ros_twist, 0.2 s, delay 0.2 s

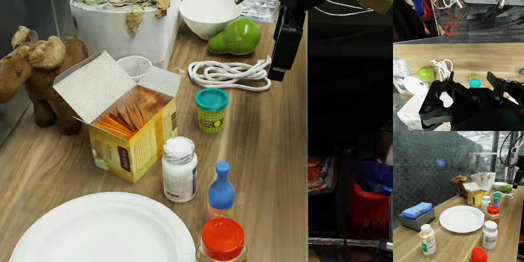R 434 -190 117, 16 -12 -98, -10 99 -14, 83. Camera 354 453 529, 23 -72 -65, -95 -30 0

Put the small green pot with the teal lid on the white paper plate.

twist: {linear: {x: 0.143, y: 0.066, z: -0.042}, angular: {x: 0.24, y: 0.00, z: 0.09}}
gripper: {position: 0.083}
